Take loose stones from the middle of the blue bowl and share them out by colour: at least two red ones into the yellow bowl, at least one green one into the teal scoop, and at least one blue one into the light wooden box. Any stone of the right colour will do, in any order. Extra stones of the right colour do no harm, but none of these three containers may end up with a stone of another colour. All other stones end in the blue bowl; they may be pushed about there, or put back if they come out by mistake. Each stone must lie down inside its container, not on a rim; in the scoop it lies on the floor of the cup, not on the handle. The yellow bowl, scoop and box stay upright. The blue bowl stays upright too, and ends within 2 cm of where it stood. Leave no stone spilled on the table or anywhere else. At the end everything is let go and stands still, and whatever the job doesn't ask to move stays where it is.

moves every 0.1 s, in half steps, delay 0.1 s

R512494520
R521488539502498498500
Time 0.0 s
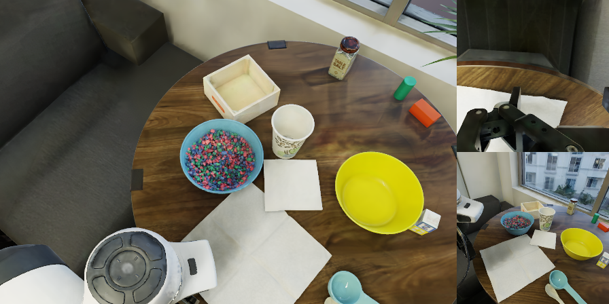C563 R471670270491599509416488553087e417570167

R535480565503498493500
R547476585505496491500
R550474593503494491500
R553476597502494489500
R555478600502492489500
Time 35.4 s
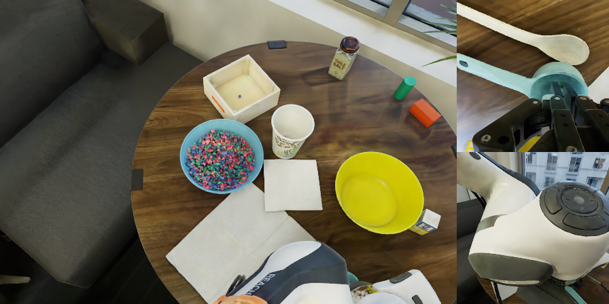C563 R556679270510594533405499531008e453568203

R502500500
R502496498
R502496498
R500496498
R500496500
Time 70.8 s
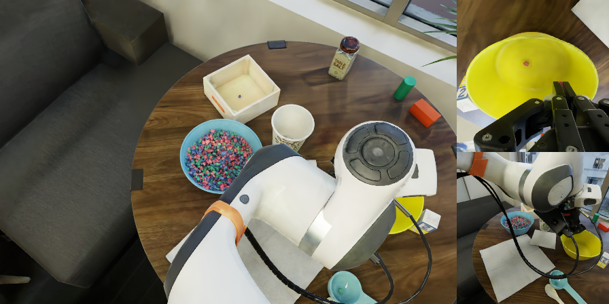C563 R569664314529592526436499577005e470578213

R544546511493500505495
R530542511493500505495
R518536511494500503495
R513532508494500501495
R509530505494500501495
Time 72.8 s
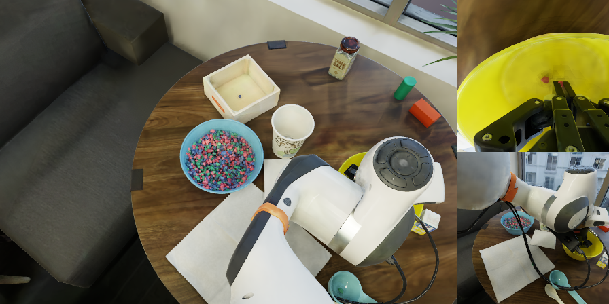C563 R577680316525594522435500576005e481587218

hold
hold
hold
hold
hold
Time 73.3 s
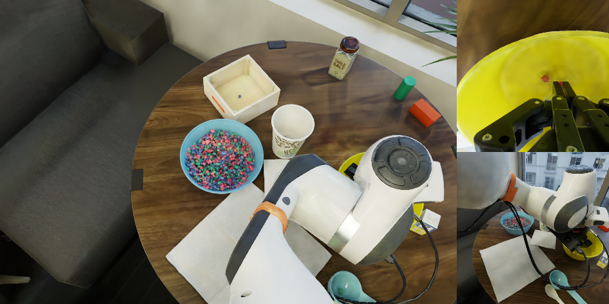C563 R577680316526594522435500576005e481587219

hold
R498500500500500500514
R498500500500500500506
R498500500500500500506
hold
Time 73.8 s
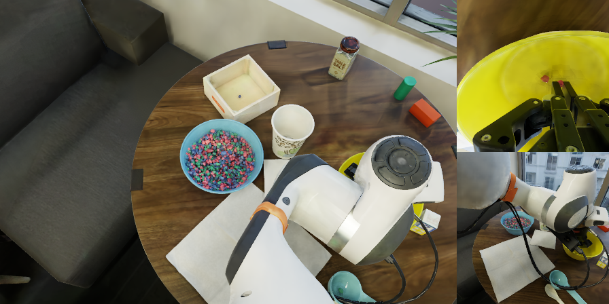C563 R577680316526594522436500577009e481587219

hold
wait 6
R498478498
R497456496
R488420490
R481392481
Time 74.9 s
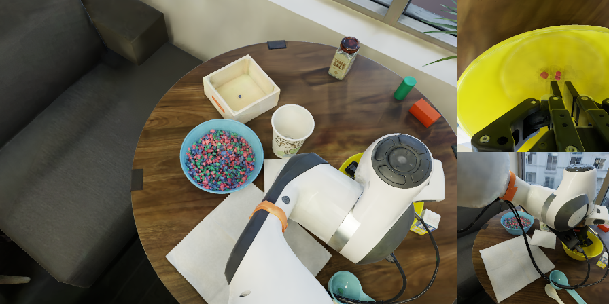C563 R577677317527594523436500577011e480586219

R469386473497500505540
R464392467497498507540
R464416469497496507540
R469440473497496507540
R476470478497496507540
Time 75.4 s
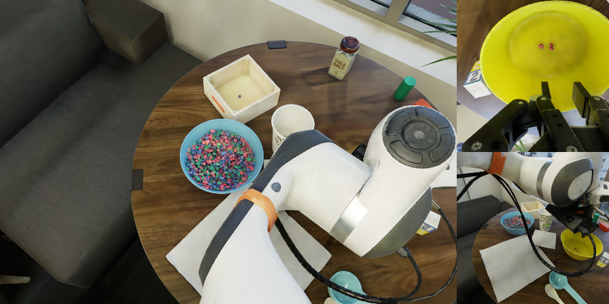C563 R575658315529593523437501578035e473581216

R479490481495494507540
R481502483495494509539
R481504485497494509531
R484504487497494507522
R484502487497494507514
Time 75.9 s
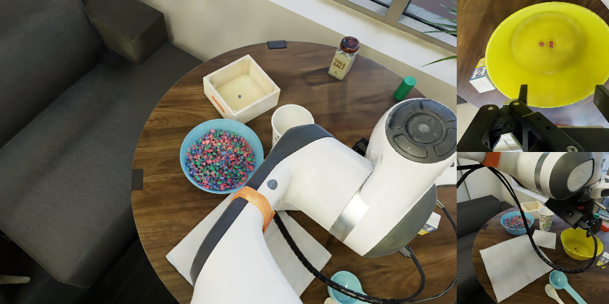C563 R574656314529593523437501578082e472579215

R486502488497496507506
R488498490
R493498493
R495498497
hold
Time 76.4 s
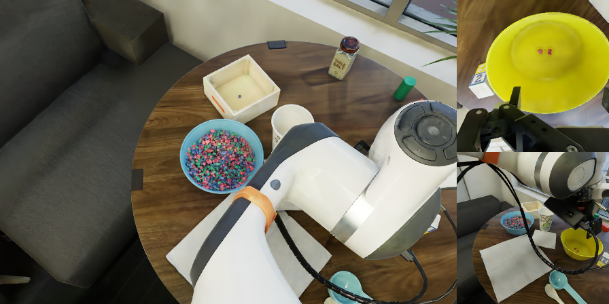C563 R573656312526594522436500576087e471579214

hold
hold
hold
hold
hold
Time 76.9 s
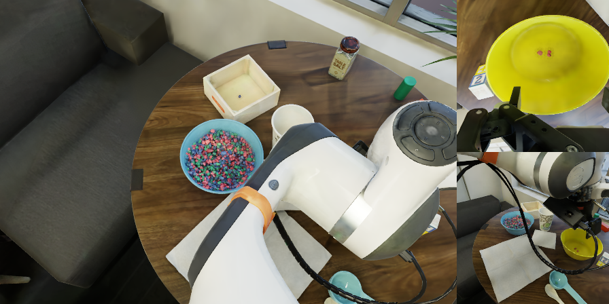C563 R572656312525594522435500576087e471579214

hold
hold
hold
hold
hold
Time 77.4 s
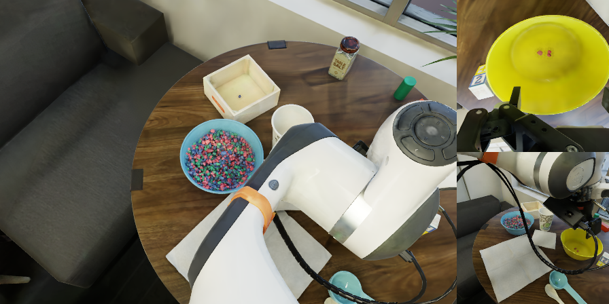C563 R572656312525594522435500576087e471579214

hold
hold
hold
hold
hold
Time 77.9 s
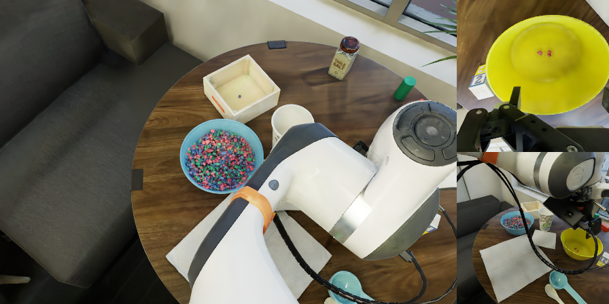C563 R572656312525594522435500576087e471579214

done
